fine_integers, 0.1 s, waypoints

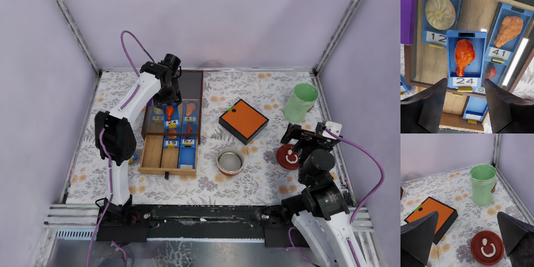R 226 -318 291, 98 -22 -3, -22 -97 -10, 87. L 415 152 164, 37 7 -93, 21 -98 1, 55. Camera -174 -3 966, 49 3 -87, 1 -100 -2
22572,-31812,29142,21642,-3545,21326,8700,41544,15208,16421,-30346,-3282,-5989,5527

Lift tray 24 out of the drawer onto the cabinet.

22572,-31798,29159,21641,-3540,21338,8700,42525,15397,15169,-30598,-2884,-4296,5595
